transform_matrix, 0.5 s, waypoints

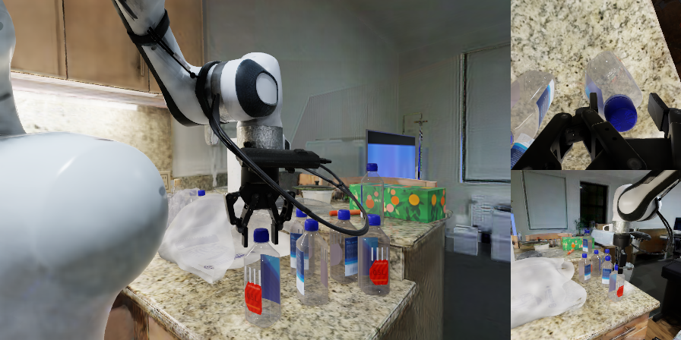R 376 42 45, -1 0 -100, -81 59 1, 54. Camera -57 -275 209, 80 60 -5, 60 -80 -2
matrix: -0.588 -0.809 -0.008 0.376 -0.809 0.588 0.005 0.042 0.001 0.009 -1.000 0.045; gripper: 0.054

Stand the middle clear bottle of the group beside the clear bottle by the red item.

matrix: -0.593 -0.805 0.001 0.381 -0.805 0.593 0.006 0.042 -0.005 0.002 -1.000 0.050; gripper: 0.062
